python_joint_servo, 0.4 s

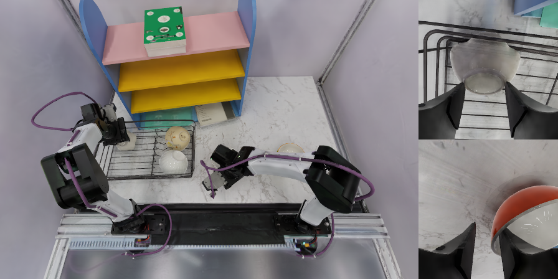R joints 56 97 56 -36 3 -69, 204 -61 38, 16 17 -97, 79 56 23, 30. L joints 23 92 58 -27 10 9, 338 424 79, 51 3 -86, 18 -98 8, 52. Camera -109 14 859, 50 3 -87, 0 -100 -3
right.servo_j([0.986, 1.685, 0.969, -0.633, 0.057, -1.198])
right.gripper.move(0.030)
left.servo_j([0.402, 1.604, 1.018, -0.464, 0.175, 0.156])
left.gripper.move(0.052)

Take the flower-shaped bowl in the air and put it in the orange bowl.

right.servo_j([0.988, 1.639, 0.998, -0.689, 0.066, -1.196])
left.servo_j([0.395, 1.629, 1.062, -0.527, 0.155, 0.159])
left.gripper.move(0.040)
